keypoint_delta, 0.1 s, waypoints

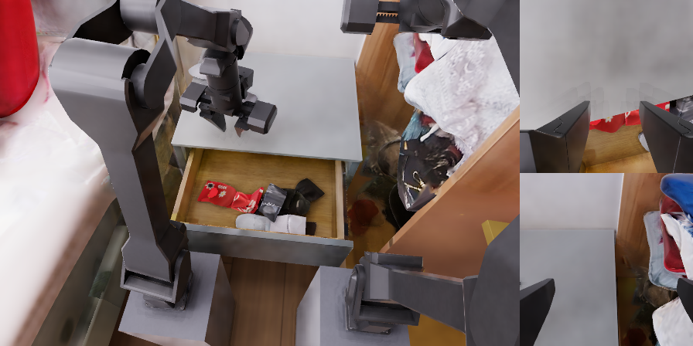R 207 264 442, 9 64 76, 99 -1 -11, 86. L -60 514 448, 3 100 5, 93 -1 -38, 35. Camera 879, 0 84 55, 100 0 0

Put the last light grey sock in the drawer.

R501500500503499499494499500 L526492587521492541511492543
